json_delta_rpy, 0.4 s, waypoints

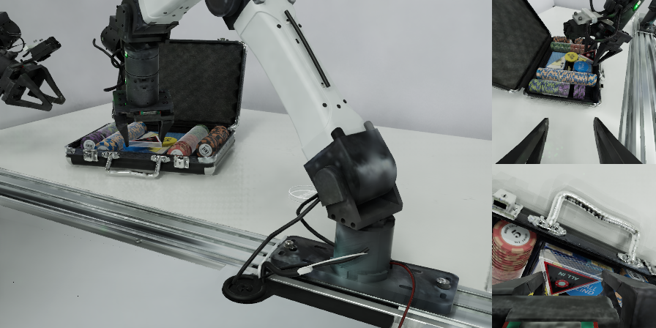R 213 83 59, 24 24 -94, -71 71 0, 59. L 187 293 113, 34 -75 -57, -91 -42 0, 62. Camera -497 -514 318, 84 44 -32, 47 -88 1

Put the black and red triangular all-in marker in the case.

{"right": {"position": {"x": -1.8, "y": -1.6, "z": -11.6}, "rotation": {"roll": 0.2, "pitch": 0.0, "yaw": 0.0}, "grip": 0.57}, "left": {"position": {"x": 0.1, "y": 0.0, "z": 0.2}}}
